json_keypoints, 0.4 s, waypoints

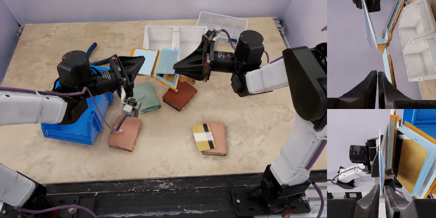R 326 -74 201, 19 98 0, -2 0 -100, 6. L 350 29 197, 40 -91 -13, -1 14 -99, 1. Camera -119 -15 702, 53 -2 -85, -4 -100 0
{"right": {"points": [303.4, -191.6, 201.3, 326.3, -73.7, 213.9, 325.9, -73.8, 187.7]}, "left": {"points": [302.8, 138.1, 212.4, 350.3, 30.4, 186.6, 350.5, 27.6, 207.3]}}

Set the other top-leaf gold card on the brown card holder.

{"right": {"points": [302.7, -190.6, 201.2, 324.3, -72.5, 210.8, 323.8, -72.5, 190.8]}, "left": {"points": [294.8, 127.8, 199.7, 341.0, 19.0, 172.6, 341.7, 16.2, 207.5]}}
